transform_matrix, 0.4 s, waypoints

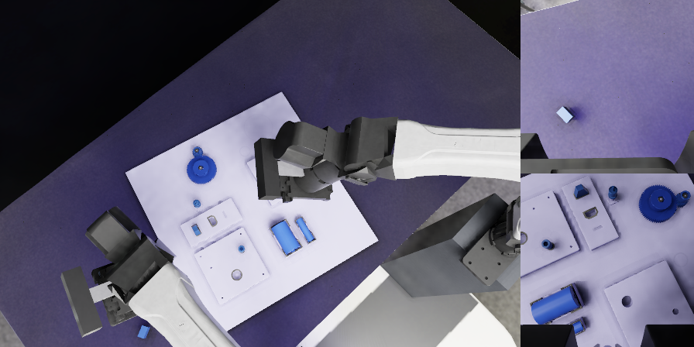R 336 0 101, 28 34 -90, 78 -62 1, 13. L 400 315 92, 16 46 -88, 96 -29 2, 41. Camera 236 198 880, 22 -20 -95, -68 -73 0
right matrix: 0.557 0.782 0.280 0.336 0.704 -0.623 0.340 0.000 0.441 0.008 -0.898 0.101; gripper: 0.013
left matrix: 0.246 0.956 0.161 0.400 0.841 -0.294 0.455 0.315 0.482 0.024 -0.876 0.092; gripper: 0.041

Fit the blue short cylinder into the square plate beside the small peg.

right matrix: 0.524 0.810 0.263 0.323 0.721 -0.586 0.371 0.137 0.454 -0.005 -0.891 0.103; gripper: 0.000
left matrix: -0.322 0.932 -0.167 0.370 0.836 0.363 0.411 0.355 0.444 -0.008 -0.896 0.093
